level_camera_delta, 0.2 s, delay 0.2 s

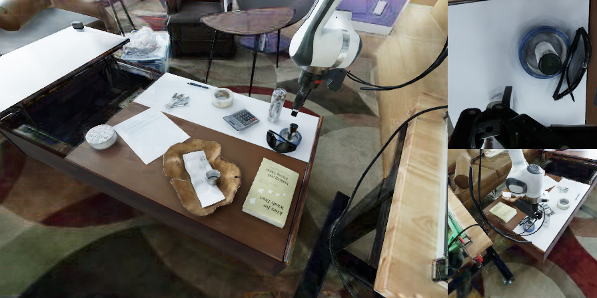R 305 548 659, -6 99 -9, -52 -11 -84, 88. Camera 688, 3 77 64, 100 -3 0

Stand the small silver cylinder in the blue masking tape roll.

R505491490498500498500
